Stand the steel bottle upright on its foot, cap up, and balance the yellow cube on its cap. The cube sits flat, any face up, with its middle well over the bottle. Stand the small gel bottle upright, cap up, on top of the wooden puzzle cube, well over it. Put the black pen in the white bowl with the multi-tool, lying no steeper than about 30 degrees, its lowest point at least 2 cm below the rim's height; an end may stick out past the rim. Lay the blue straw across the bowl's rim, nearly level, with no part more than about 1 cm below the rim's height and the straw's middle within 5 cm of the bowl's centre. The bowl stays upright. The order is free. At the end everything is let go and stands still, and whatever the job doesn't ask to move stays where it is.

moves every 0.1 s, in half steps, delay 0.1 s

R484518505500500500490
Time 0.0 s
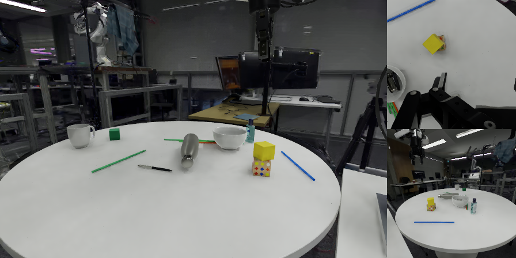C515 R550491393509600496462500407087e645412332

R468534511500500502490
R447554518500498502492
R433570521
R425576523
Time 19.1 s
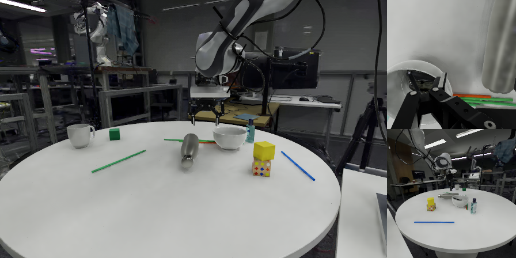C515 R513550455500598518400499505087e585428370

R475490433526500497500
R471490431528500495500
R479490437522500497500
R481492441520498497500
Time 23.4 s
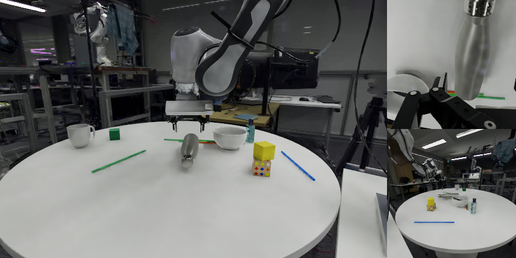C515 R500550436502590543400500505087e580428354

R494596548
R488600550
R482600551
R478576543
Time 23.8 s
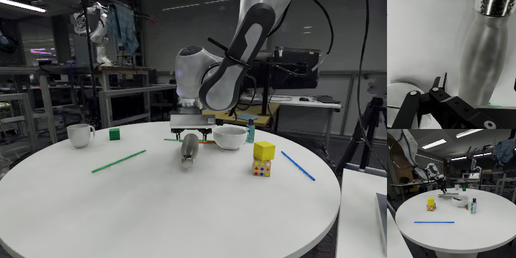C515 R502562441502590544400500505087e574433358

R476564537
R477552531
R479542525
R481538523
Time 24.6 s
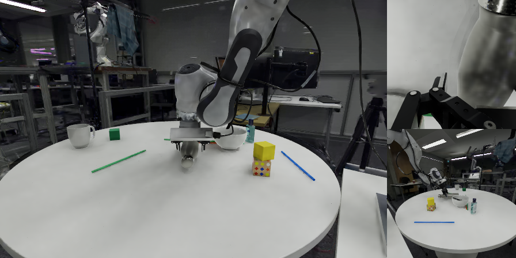C515 R501572446503590544400500505087e568441361

R485518511498498500460
R485518511498498500460
R488516509500498500460
R492514508500498500460
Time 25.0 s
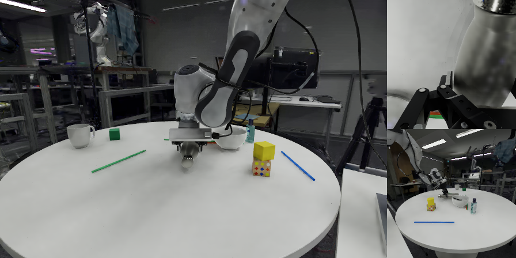C515 R500573447502590544400500505073e567442362

R498512504500500500460
R500512500500500500460
R502512500500500500460
R502512498
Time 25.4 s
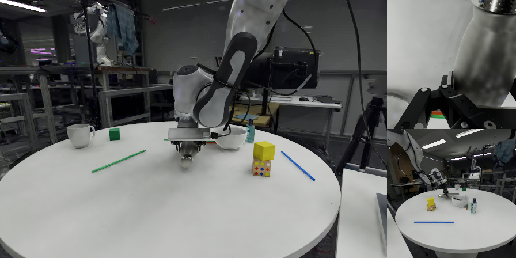C515 R499573448502590544400500504071e567442363

R502512498
R502512498
R502512498
R504488496494500500490
R506464494486500499490
R511438478472500501490
R516412463460500500490
R520402445450500500490
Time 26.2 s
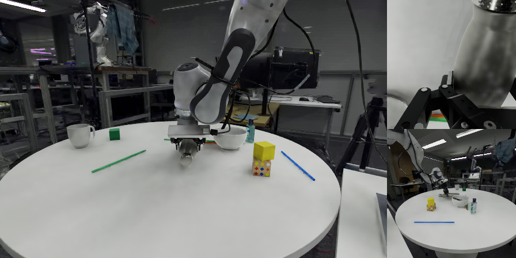C515 R499572448501593537400500504071e569441366

R523398433446500500490
R523402427446498502490
R523410423446498502490
R523420423446498502490
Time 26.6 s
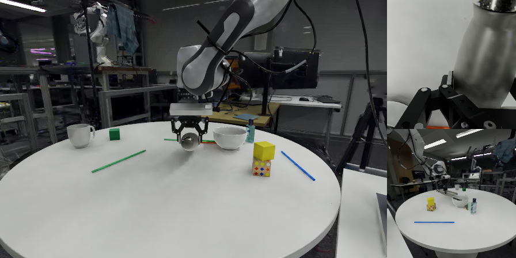C515 R500562440500599511400500505071e579434372

R521428423446498500490
R521432425446498500490
R519436427446498500490
R519440429446498502490
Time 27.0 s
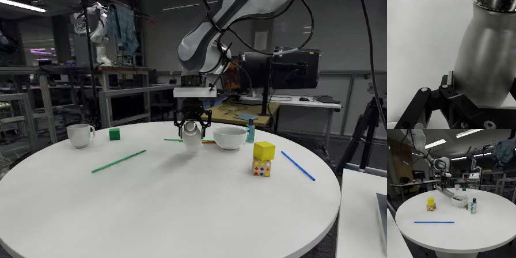C515 R503554429498598479400500505071e585431376

R519444431446498502490
R519452433446498500490
R517460435446498500490
R515468437446498498490
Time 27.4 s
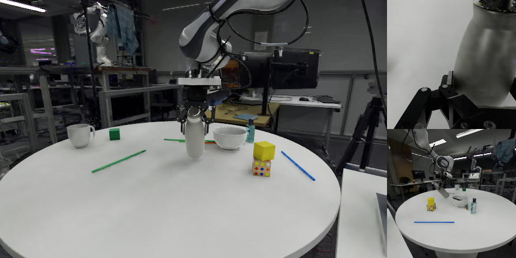C515 R505549421496590457400498505071e587432379

R515472437446498498490
R515474439446498498490
R515472439444498498490
R515472439444498498490
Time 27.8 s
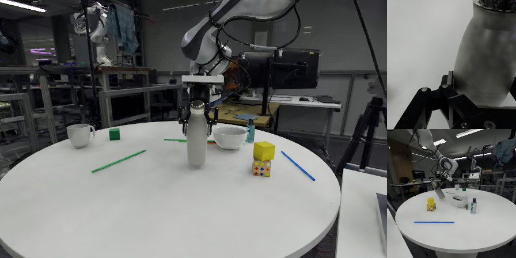C515 R507547412495575434400498505071e587436385

R514472443448498496490
R512474456460498494490
R510474460466498495490
R510472464470496495490
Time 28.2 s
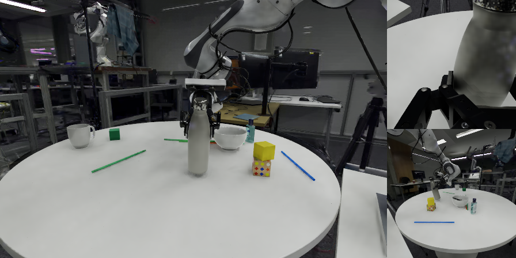C515 R508546405494557418400497506071e586442391

R511470466474496493490
R511476470476496493490
R513482475480496493490
R511488478484496493490
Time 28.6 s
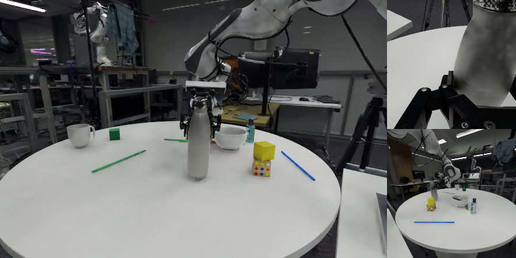C515 R508545402493548412400496506071e585445394

R513490483488496491490
R511490486492496492490
R511486488494496492490
R511482488494496492490
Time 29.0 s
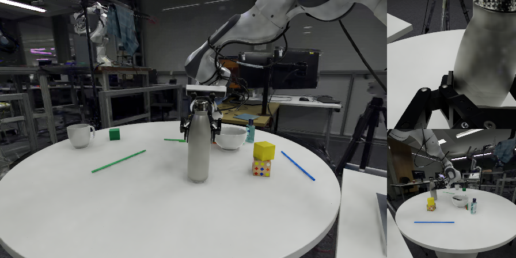C515 R508547401493544410400496505071e585448396

R511478488494498492490
R511478488494498492490
R513478489496496492490
R513478489496496490490
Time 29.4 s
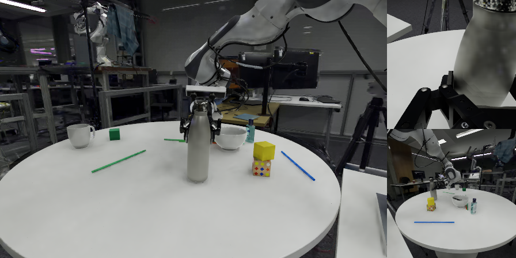C515 R508547401493543410400496506071e585448396

R510482490496496490490
R508486492498498492490
R506492496502498492490
R506498498502500494490
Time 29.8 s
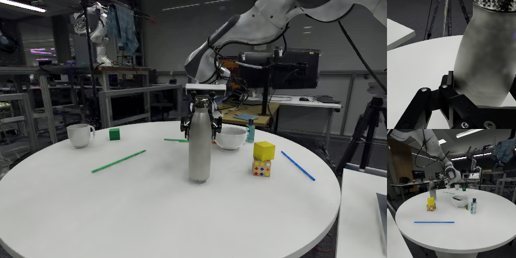C515 R509545400495541409400499505071e585448396

R506500498
R506500498
R506500498
R504500498
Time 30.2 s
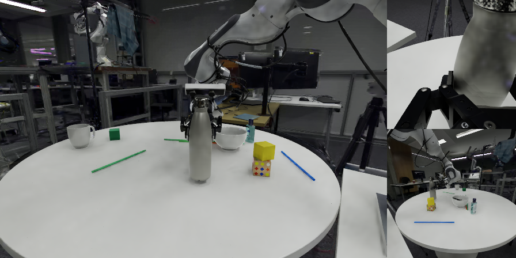C515 R509545400496542409400500505071e585448396

R504500498
R504500498
R504502498
R504502498
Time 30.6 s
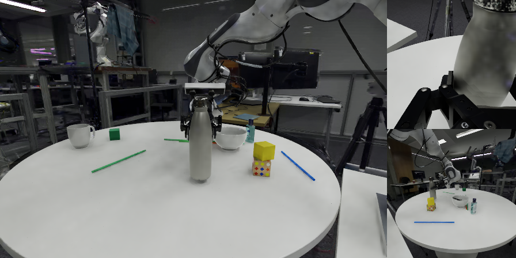C515 R509544399496542409400501504071e585448396

hold
hold
hold
hold
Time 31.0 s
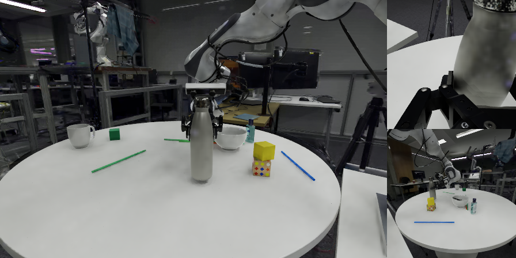C515 R510545399496542409400501504071e585447395

hold
R496502502
R496508502
R496516502
R496518502
R496520502
R496520504
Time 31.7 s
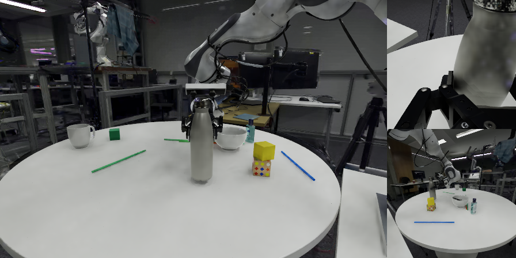C515 R510545399496542410400501505071e585447395

R496520504
R494518504
R494518504
R494518504500498504517
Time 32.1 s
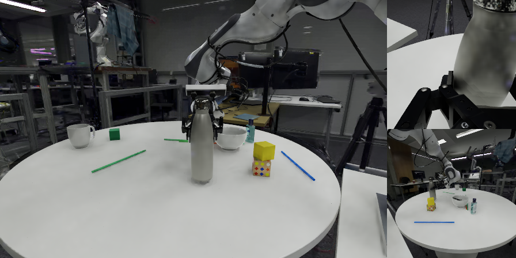C515 R510546399496543410400502505071e585447395

R494518504500498504517
R494516504500498502517
R494516504500498502511
R494516504
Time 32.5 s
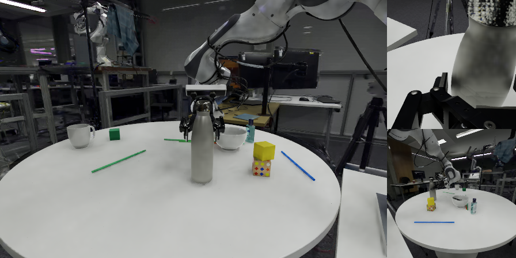C515 R510546399496543410400501505087e585447395

R496516504
R496512506
R496508506
R496504504
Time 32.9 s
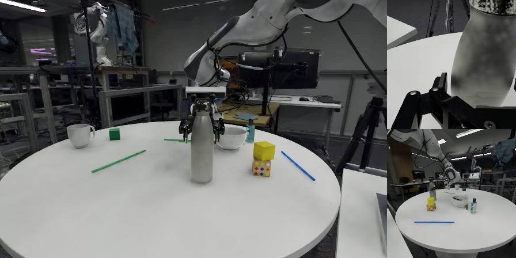C515 R510548399496542410400500504087e584449396

hold
hold
hold
R503486522
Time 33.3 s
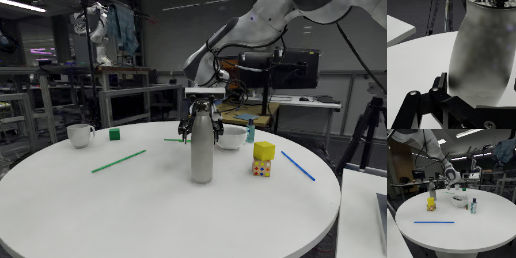C515 R509549400496543410400500504087e584450396

R504476544504498500500
R509464568508498500500
R516456583510496500500
R520452589512496501500
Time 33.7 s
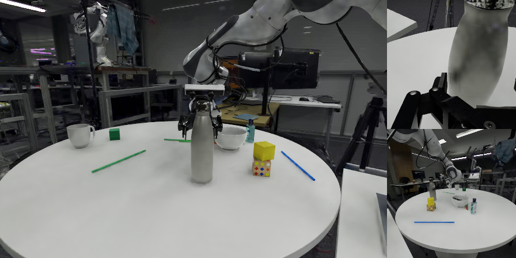C515 R509546407497548412400498502087e584450397

R543460574522492503500
R562468555532490503500
R581476526540486506500
R592480504546486508500
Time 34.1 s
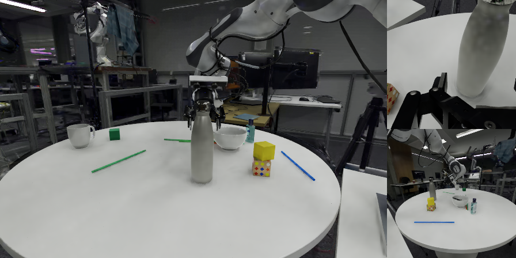C515 R514543418500557418400497498087e586447396

R603482484550484508500
R613482473552484508500
R620484467552484510500
R624486465550484510500
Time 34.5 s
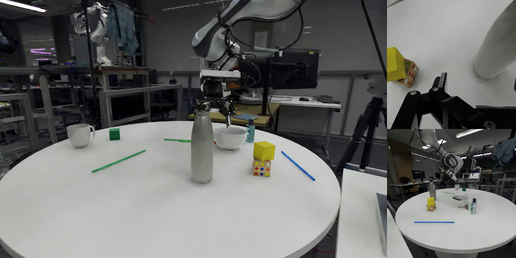C515 R525542421504578438401495487087e594432385

R626488463550484510500
R626490463550484510500
R626492463552484510500
R624492463552484510500
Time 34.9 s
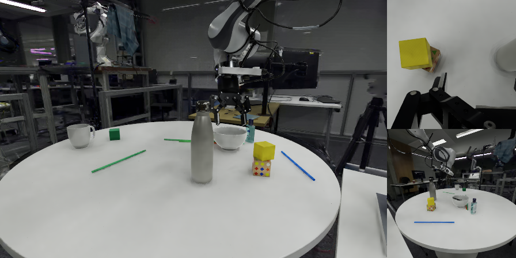C515 R539541421505591460403495477087e604419370

R598492462536490508500
R590492462532490507500
R583496468530490507500
R579500473530490507500
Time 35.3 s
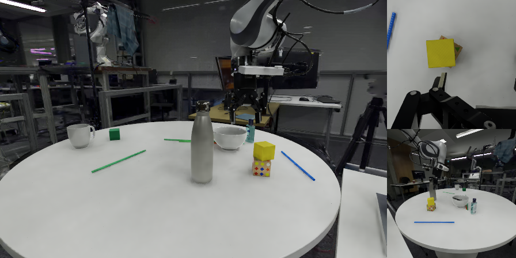C515 R549540420504597476404497471087e614413359

R565500473522494507500
R559500475518494505500
R553500476518494505500
R551502480516494505500
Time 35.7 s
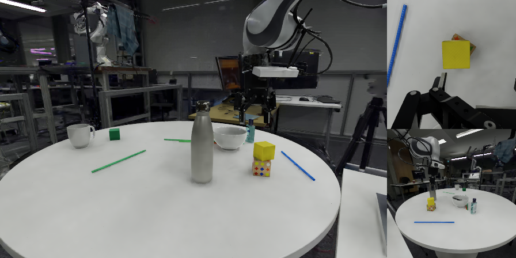C515 R555539419503599488406498467087e621411351

R549502480514496505500
R541502480510498502500
R541502482510498502500
R541504484510498502500
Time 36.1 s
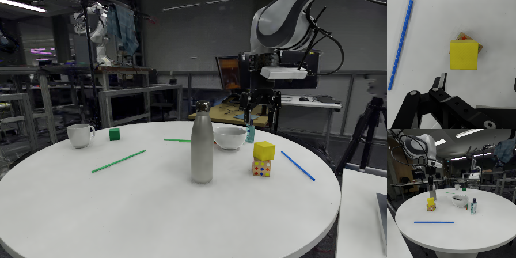C515 R559539418501600495407499464087e625410347

R537506486508498502500
R537506486506500502500
R535506485506500502500
R533506487
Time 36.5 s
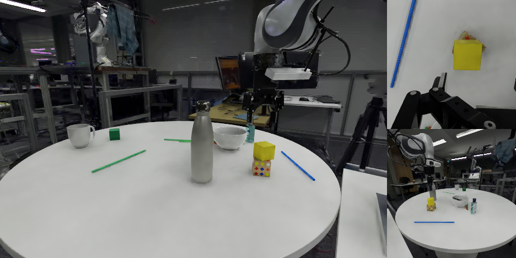C515 R560539418500600498407500463087e627410344

R533506487
R531506487
R528506489
R528506489
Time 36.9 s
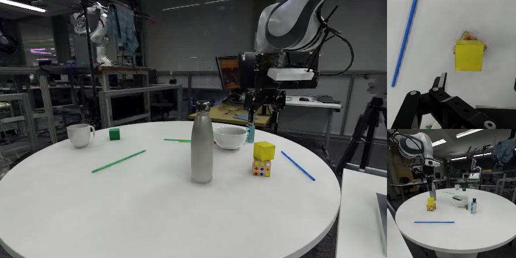C515 R561539417500600499407500463087e628410343

R526506491
R524504491
R516502493
R508500496
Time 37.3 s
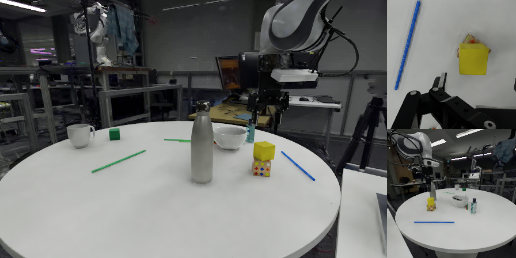C515 R564540417500600499407500464087e629410342

hold
hold
R496500502
R496502502
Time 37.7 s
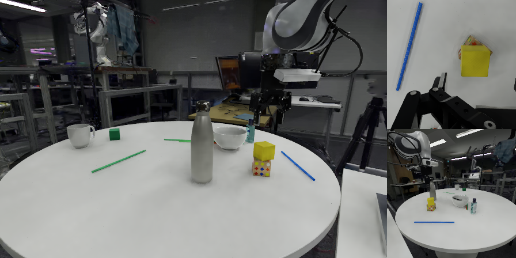C515 R565539416500600500407500464087e630410341

R496502502
R496502502
R496502502
R496502502
R496502502
R496502502
R496502502
R496502502
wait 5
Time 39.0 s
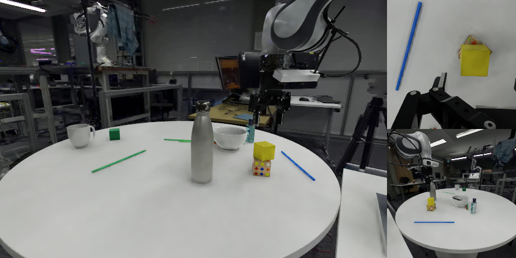C515 R564540416500600500407500463087e630410341

hold
hold
R500520500502500500482
R498542502502500500482
R498570502500500500485
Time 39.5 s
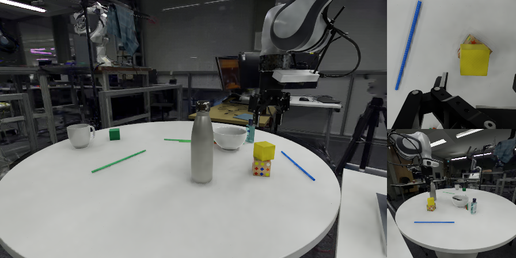C515 R564540417500600500407500463079e629410342

R498594500
R500582498
R498576498
R496566498
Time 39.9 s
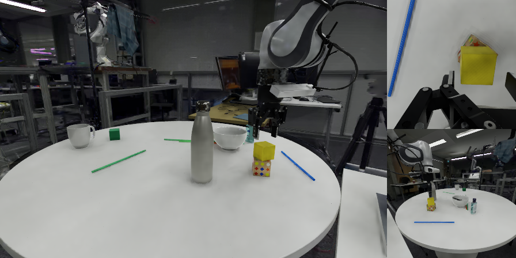C515 R563552417500600500407500463069e622410350

R496552498
R496542498
R496530498
R496520498
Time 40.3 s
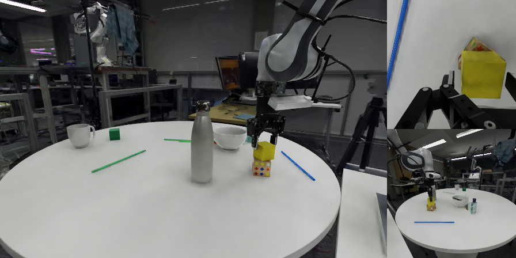C515 R563559417500600500407500463069e617412356

R496514498
R496510498
R496506498
R496502498
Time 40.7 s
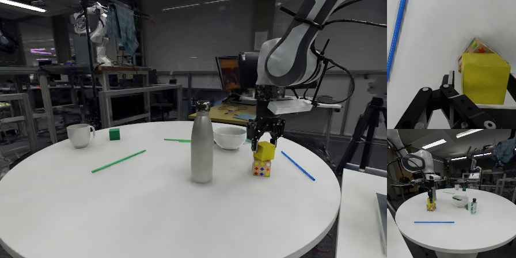C515 R563561418500600500407500463069e616412357

R494500498500500502460
R496500498500500502460
R496500496500500500460
R496500496500500500460
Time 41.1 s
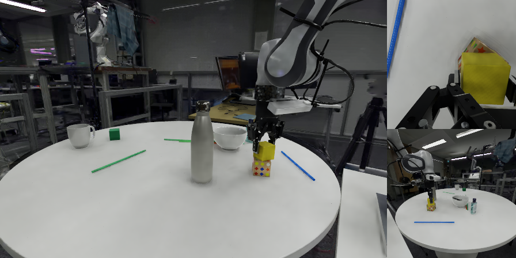C515 R563561418500600500407500463050e615412358

R498500496500500500460
R500500498500502500460
R500500498500502500460
hold
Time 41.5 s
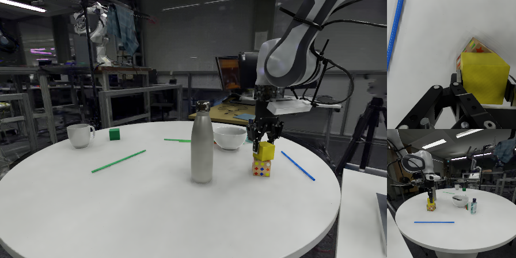C515 R562561417500600500407500463050e616412357

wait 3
R502476500
R502450500
R482412493
R463376486500498500490
R437356477500496500490
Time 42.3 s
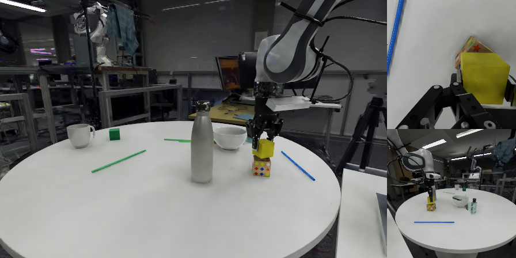C515 R560555417500600500407500463050e618411354

R421350471500494500490
R413356466
R411362466500494498490
R413368468
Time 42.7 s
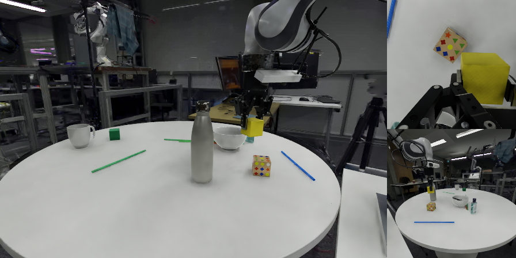C515 R547535413499600501408499460050e624410345

R413370470498494498490
R413370472
R411370474498496496490
R409374474498496496490
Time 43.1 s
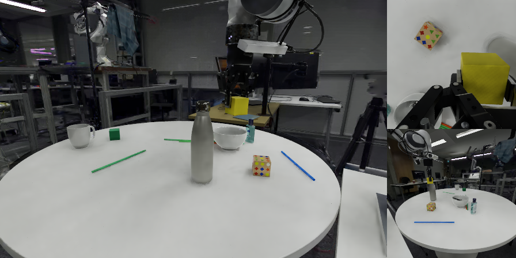C515 R532517409498600501410498457050e625410343

R403378474498496496490
R415408480498496496490
R428440487498498494490
R448466496498500494490
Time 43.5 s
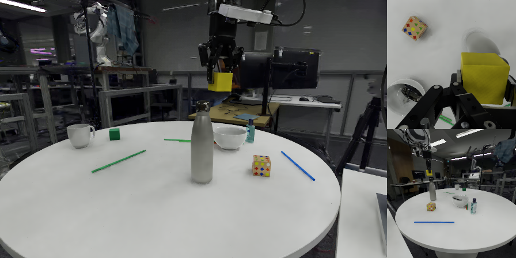C515 R519502404497600501411498454050e623410343

R462478500498500494490
R476484503498500494490
R482486503500500494490
R486488501500500494490
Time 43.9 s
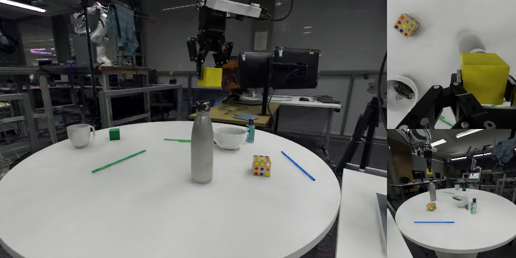C515 R514501403497600500411497454050e619410346

R486490501500502494490
R490490502500502494490
R490492504502502494490
R492494504502500494490
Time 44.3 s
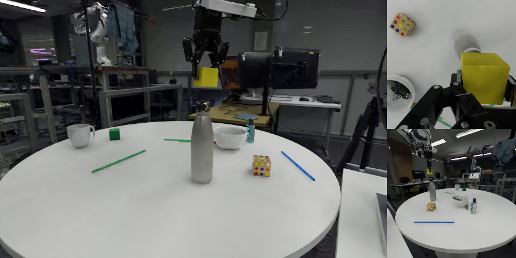C515 R511501402497600499411497454050e617411347

R496496504502500494490
R498496506502500494490
R500492508502502494490
R502490510502502494490
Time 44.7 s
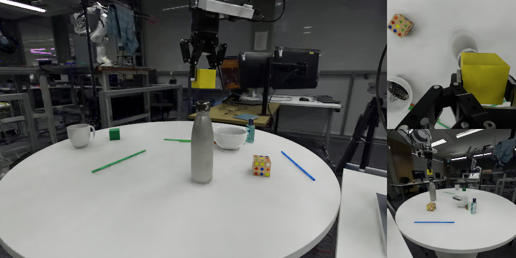C515 R510502401498600499411497454050e616411348

R504488510504502494490
R504488508504500494490
R506488508504500494490
R506488508
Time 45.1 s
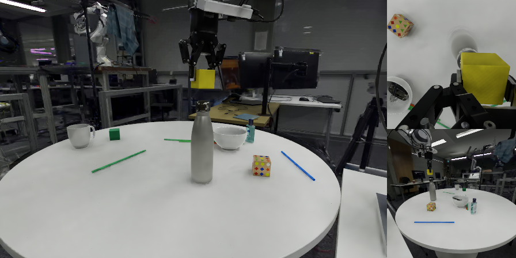C515 R509502401499600499411498454050e616411348

R506492508
R504496508
R504500506
R502502504
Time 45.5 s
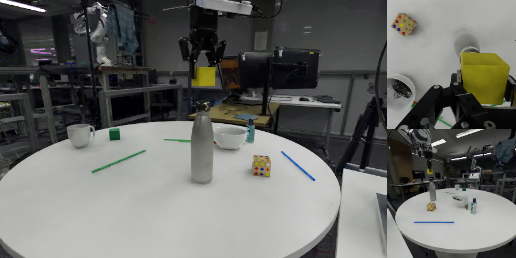C515 R510501402500600500411500454050e615411348

hold
hold
hold
hold
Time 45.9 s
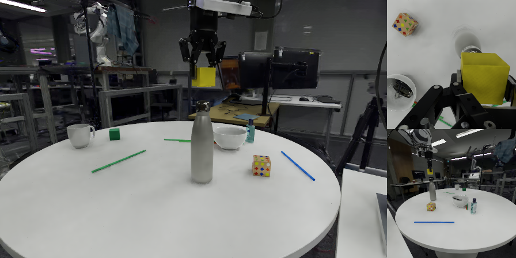C515 R510501403501600500411501454050e615411348

hold
R498518502
R498534504
R496546504
R494554506
R494548506
R496540504
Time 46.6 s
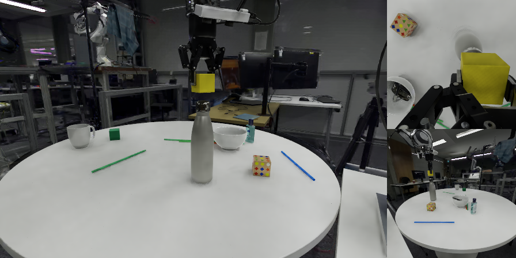C515 R509507403502600499411501454050e613412350

R498530504
R498522502
R500518502
R500516502
